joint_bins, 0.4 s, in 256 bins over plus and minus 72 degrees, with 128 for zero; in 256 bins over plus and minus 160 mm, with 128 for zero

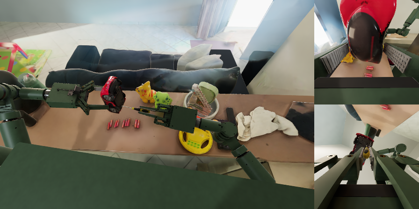R joints 109 -97 53 74 -88 47 73, 391 114 209, 10 99 0, -93 9 -36, 14. L joints -93 -84 65 -123 -90 105 53, 421 262 228, 23 -95 -23, -97 -24 1, 84. Torso joints 344. Base. Head 8 57. Camera 118 12 698, 54 8 -84, 15 -99 0

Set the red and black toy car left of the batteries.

129 130 124 129 131 124 211 0 128 128 128 128 128 128 128 212 128 128 128 128 128 128
